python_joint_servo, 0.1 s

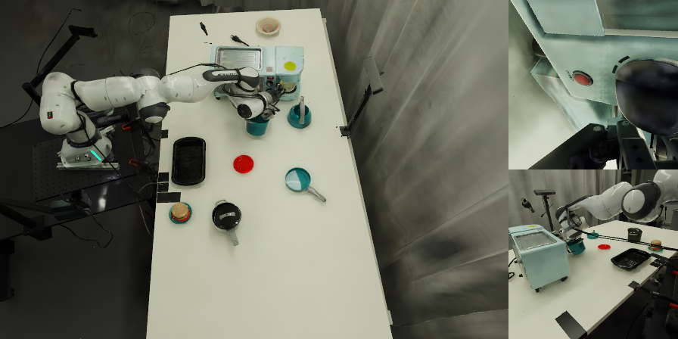R joints -5 88 16 -34 70 154 -13, 925 70 65, 72 52 -47, 38 27 88, 14. Camera 474 -960 1403, 12 43 -89, 96 -29 -1
arm.servo_j([-0.082, 1.535, 0.284, -0.589, 1.223, 2.693, -0.235])
arm.gripper.move(0.014)

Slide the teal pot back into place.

arm.servo_j([-0.104, 1.473, 0.299, -0.680, 1.248, 2.704, -0.272])
arm.gripper.move(0.024)
